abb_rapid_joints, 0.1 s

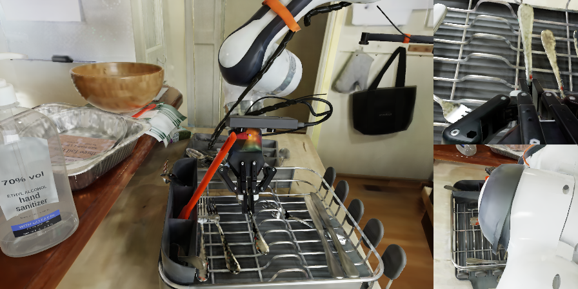R joints 7 29 -4 -114 42 117 31, 518 155 103, -29 55 -79, 84 54 7, 11. Camera 405 600 472, 35 -82 -45, -92 -40 3
MoveAbsJ [7.4,28.9,-4.4,-113.7,41.6,117.4,30.5], vmax, fine, tool0;
g_MoveTo 10.8;

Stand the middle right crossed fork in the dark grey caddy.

MoveAbsJ [7.7,28.6,-4.4,-114.0,41.4,117.8,30.7], vmax, fine, tool0;
g_MoveTo 0.0;
